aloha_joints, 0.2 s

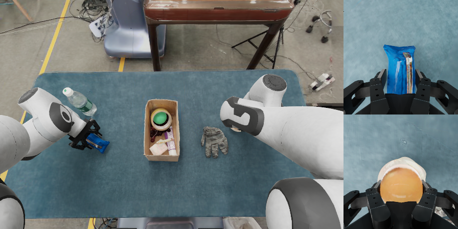R joints 0 25 -8 -124 6 150 31, 560 -334 54, 2 -1 -100, -100 -3 -2, 60. L joints -2 22 14 -130 -27 134 109, 466 313 50, -18 -28 -94, -86 51 1, 48. Camera 247 -32 857, 39 1 -92, 0 -100 -1
[-0.040, 0.376, 0.248, -2.269, -0.471, 2.333, 1.901, 0.57, 0.000, 0.444, -0.139, -2.173, 0.109, 2.626, 0.533, 0.71]

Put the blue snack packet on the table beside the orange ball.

[-0.041, 0.358, 0.254, -2.279, -0.469, 2.320, 1.902, 0.57, 0.000, 0.418, -0.142, -2.181, 0.105, 2.596, 0.533, 0.24]
